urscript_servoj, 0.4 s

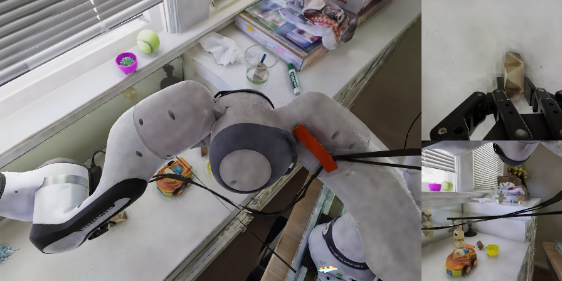R joints 4 58 32 -75 -36 103 -5, 593 267 17, -22 -26 -94, -76 65 0, 31. Camera 234 301 828, 26 -45 -86, -86 -52 1
servoj([0.0772, 1.0199, 0.5656, -1.3007, -0.6300, 1.8058, -0.0790])
rq_move(166)

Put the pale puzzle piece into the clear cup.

servoj([0.0745, 1.0150, 0.5666, -1.3103, -0.6298, 1.8091, -0.0741])
rq_move(255)
